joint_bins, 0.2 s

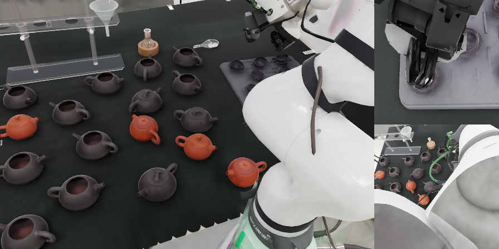R joints -79 28 48 -118 22 131 -3, 575 -286 158, 47 14 -87, -6 -98 -19, 66, tips -12 -85 261, -13 9 267, -38 -48 187, -55 -49 184, -73 -50 175. Camera -247 307 724, 66 -27 -70, -35 -94 4

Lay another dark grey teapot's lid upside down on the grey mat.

152 132 120 147 120 103 175 196 128 128 128 128 128 128 128 128 128 128 128 128 128 128 128
